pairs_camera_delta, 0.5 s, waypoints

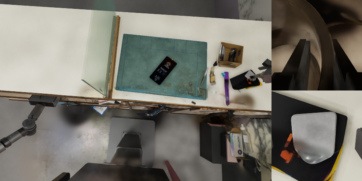R 625 -93 717, -11 6 99, 75 -65 12, 60. L -580 -24 978, 1 -69 73, 99 10 9, 12. Camera 997, 0 -20 -98

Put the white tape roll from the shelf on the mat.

R: position x=+0 y=+0 z=+0 grip=-1 | L: position x=+31 y=+38 z=-36 rotation rx=+1.6 ry=-5.0 rz=+3.3 grip=-12
